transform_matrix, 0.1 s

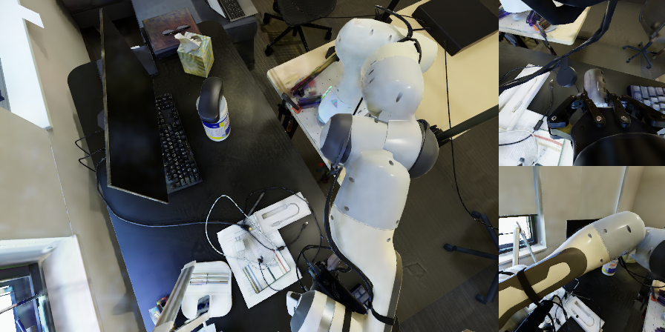R 367 478 83, -68 -19 -71, -27 96 -1, 40. Camera 562 235 873, -16 -24 -96, -87 49 2
matrix: -0.682 -0.268 -0.680 0.367 -0.184 0.963 -0.195 0.478 0.707 -0.008 -0.707 0.083; gripper: 0.040

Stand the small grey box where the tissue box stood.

matrix: -0.689 -0.255 -0.679 0.368 -0.179 0.967 -0.182 0.479 0.702 -0.004 -0.712 0.085; gripper: 0.000
